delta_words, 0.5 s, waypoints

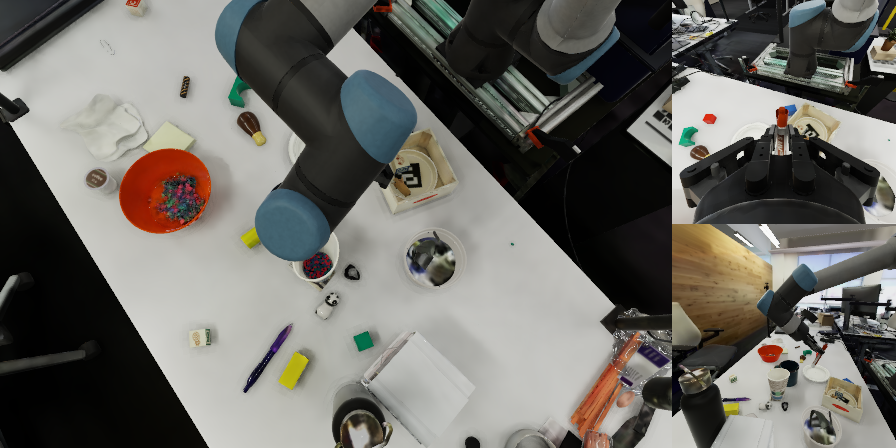R 47 592 305, 32 68 66, 87 7 -49, 16. Camera 806, 0 96 28, 100 0 0

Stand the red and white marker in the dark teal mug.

R right 55 down 46 away 15 tipaway 3 cw 18 tipright 1 close 16
